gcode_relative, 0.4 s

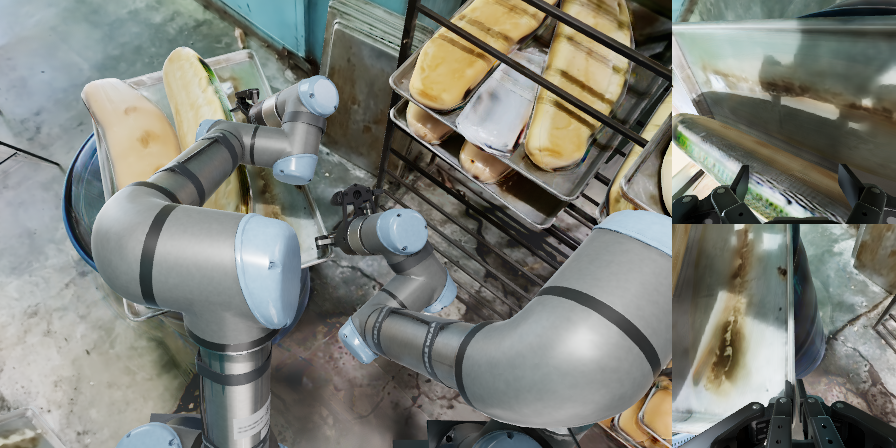R 444 11 40, 30 41 -86, 34 -89 -31, 8. L 684 228 105, 25 64 -72, -83 -24 -50, 88. Camera 42 -4 1005, 42 0 -91, 2 -100 1

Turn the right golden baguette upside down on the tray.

T1 G91 G1 X0.9 Y1.6 Z1.9 A0.2 B-0.3 C0.0 S0.1
T2 G91 G1 X-5.2 Y19.7 Z31.8 A-2.3 B-11.8 C3.9 S87.6
